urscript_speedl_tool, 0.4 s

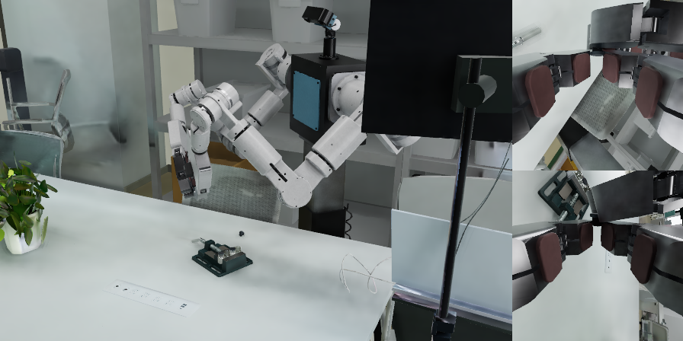R -227 709 1715, 18 51 -84, -26 -80 -55, 21. L -196 697 1725, -11 73 67, -25 -67 70, 20. Camera 885, 0 34 94, 100 0 0

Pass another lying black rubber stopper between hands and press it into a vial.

speedl(in_tool([-0.001, -0.002, 0.000, 0.00, 0.00, 0.00]), a=5) # right
rq_move(199) # right
speedl(in_tool([0.000, 0.001, 0.000, 0.00, 0.00, 0.00]), a=5) # left
rq_move(205) # left
